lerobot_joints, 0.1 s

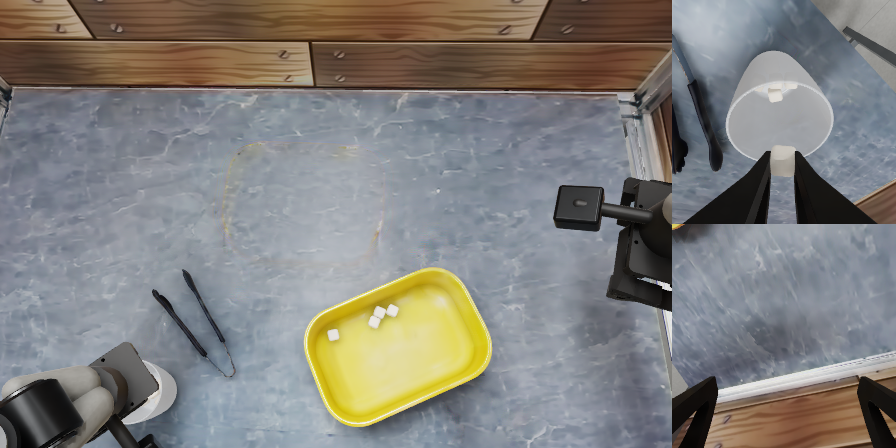R joints -74 66 -78 -97 11 35 -63, 423 -333 207, -1 0 -100, 96 -27 -1, 89. L joints -74 82 -102 -128 -41 2 -59, 257 262 134, 5 19 -98, -64 76 11, 14. Camera 254 -24 777, 33 4 -94, 4 -100 -3
{"right_j1.pos": -73.8, "right_j2.pos": 66.4, "right_j3.pos": -77.8, "right_j4.pos": -97.1, "right_j5.pos": 11.3, "right_j6.pos": 34.7, "right_j7.pos": -63.3, "right_grip.pos": 99, "left_j1.pos": -73.6, "left_j2.pos": 81.5, "left_j3.pos": -102.3, "left_j4.pos": -128.1, "left_j5.pos": -41.4, "left_j6.pos": 2.3, "left_j7.pos": -58.8, "left_grip.pos": 16}

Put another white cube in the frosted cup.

{"right_j1.pos": -73.8, "right_j2.pos": 66.4, "right_j3.pos": -77.8, "right_j4.pos": -97.1, "right_j5.pos": 11.3, "right_j6.pos": 34.7, "right_j7.pos": -63.3, "right_grip.pos": 99, "left_j1.pos": -69.4, "left_j2.pos": 78.2, "left_j3.pos": -102.9, "left_j4.pos": -124.4, "left_j5.pos": -43.3, "left_j6.pos": 4.8, "left_j7.pos": -55.7, "left_grip.pos": 11}
